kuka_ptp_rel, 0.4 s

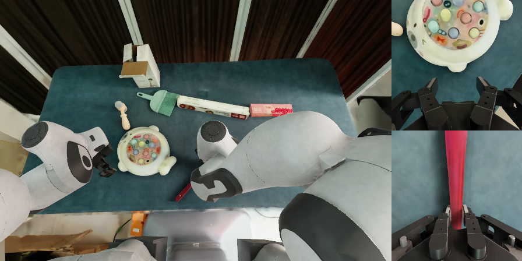R joints 22 14 10 -152 -9 165 35, 349 -21 23, 0 0 -100, -65 -76 0, 19. L joints 8 -15 12 -168 -12 156 40, 324 351 108, 8 -12 -99, -81 -59 0, 65. Camera 112 6 875, 41 3 -91, 3 -100 -2

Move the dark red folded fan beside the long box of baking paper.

R: PTP_REL {A1 -1.56, A2 -4.28, A3 0.99, A4 -0.18, A5 3.58, A6 -3.96, A7 -2.16}
R: GRIP(0.4)
L: GRIP(65.0)
